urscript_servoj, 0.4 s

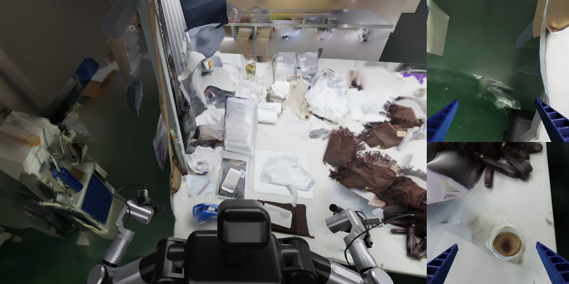R joints 26 -68 -15 -110 -21 82 11, 172 -696 128, 1 -77 -64, -100 -3 2, 102. L joints 16 61 18 -129 54 82 56, 291 416 112, 36 7 -93, 21 -98 0, 102. Camera -122 44 1356, 57 2 -82, 0 -100 -3
servoj([0.4570, -1.1873, -0.2664, -1.9203, -0.3710, 1.4375, 0.1987]) # right
rq_move(3) # right
servoj([0.2773, 1.0702, 0.3069, -2.2561, 0.9396, 1.4306, 0.9707]) # left
rq_move(4) # left

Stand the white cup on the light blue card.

servoj([0.4430, -1.1420, -0.2425, -1.7541, -0.3351, 1.2945, 0.1623]) # right
rq_move(0) # right
rq_move(1) # left
